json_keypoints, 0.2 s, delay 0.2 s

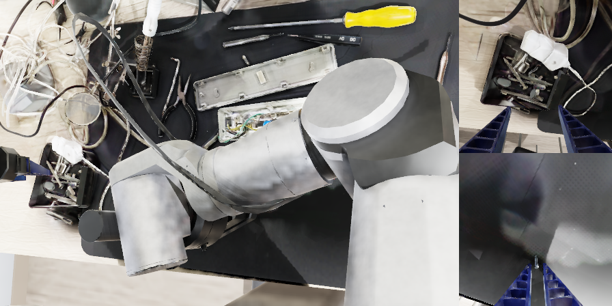R 143 39 16, 0 -1 -100, 50 -86 1, 15. L 206 434 109, 0 -1 -100, 18 -98 1, 59. Camera 179 -209 696, 10 38 -92, 3 -92 -38
{"right": {"points": [143.0, 40.2, 136.4, 134.5, 54.7, 16.3, 152.4, 24.2, 16.5]}, "left": {"points": [205.8, 434.6, 228.8, 213.3, 394.7, 109.1, 199.0, 472.6, 108.5]}}

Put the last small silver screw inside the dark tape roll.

{"right": {"points": [143.2, 40.5, 133.8, 136.7, 50.9, 13.7, 149.6, 28.9, 13.8]}, "left": {"points": [205.9, 434.5, 228.7, 213.3, 394.2, 109.0, 199.0, 472.8, 108.4]}}
